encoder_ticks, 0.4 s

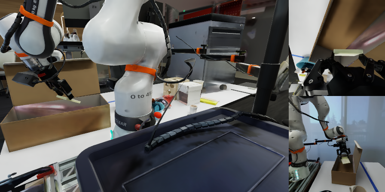R joints 10 -4 22 -151 -39 137 129, 382 140 161, 18 -41 -90, 92 40 0, 77. Camera -372 213 376, 79 -54 -31, -56 -83 0
2158,2007,2294,334,1600,3607,3518,77

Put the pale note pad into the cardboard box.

2191,2244,2285,462,1503,3673,3639,67
